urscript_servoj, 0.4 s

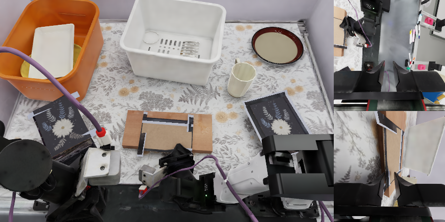R joints 90 101 30 24 51 -34, 148 -7 38, 79 43 -45, 51 -5 86, 25. L joints -106 46 76 -73 -1 -30, -63 136 301, -16 -70 -69, -94 -12 33, 25. Camera -118 8 775, 48 2 -88, 3 -100 -1
servoj([1.5628, 1.7542, 0.5183, 0.4255, 0.8979, -0.5868]) # right
rq_move(186) # right
servoj([-1.8438, 0.8079, 1.3222, -1.2722, -0.0237, -0.5166]) # left
rq_move(186) # left

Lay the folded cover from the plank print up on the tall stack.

servoj([1.5551, 1.6636, 0.5487, 0.2836, 0.8800, -0.6032]) # right
rq_move(242) # right
rq_move(182) # left
